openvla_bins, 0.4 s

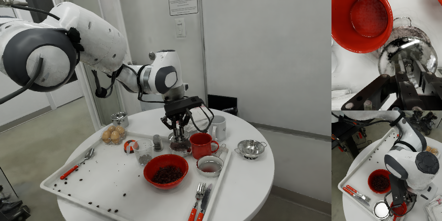R 54 93 902, 16 88 44, -95 27 -19, 15. Camera 576, -14 -89 -43

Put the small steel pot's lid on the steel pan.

128 129 128 127 127 129 0
